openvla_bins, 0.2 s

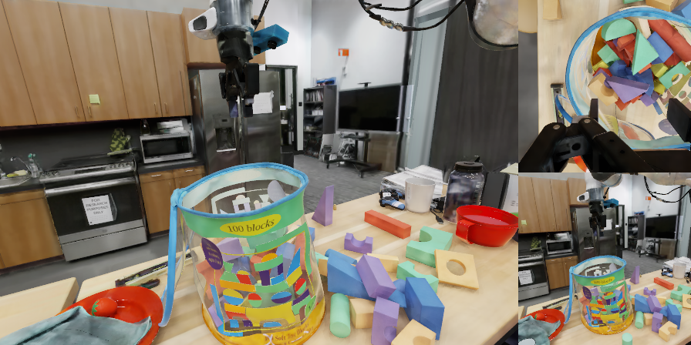R -41 -131 543, 7 96 26, 52 19 -83, 66. Camera 437, -7 -96 -27

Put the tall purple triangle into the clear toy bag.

130 129 132 128 134 129 190
